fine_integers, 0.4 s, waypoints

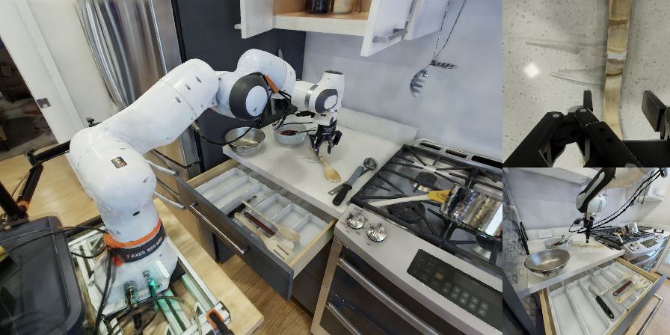R 796 14 52, 3 0 -100, 87 -50 2, 52. Camera -41 -505 637, 52 63 -58, 76 -64 -2
79555,1361,5244,27068,15689,393,5195

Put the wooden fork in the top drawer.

79805,1325,1294,27031,15671,489,5221
